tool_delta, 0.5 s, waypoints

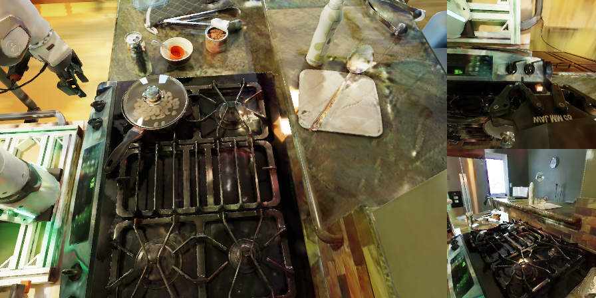R -438 713 583, 14 99 3, -10 -1 100, 56. Camera 798, 0 89 46, 100 0 0

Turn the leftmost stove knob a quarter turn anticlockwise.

R515502535502500503501
